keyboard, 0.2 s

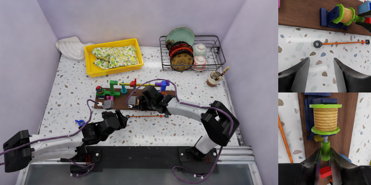R 52 904 438, -41 80 43, 3 -46 89, 15. L -89 887 332, 32 54 78, 89 -45 -6, 47. Camera 966, 0 87 49, 100 -1 0

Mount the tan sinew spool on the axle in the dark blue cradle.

R> a3 w1 x15
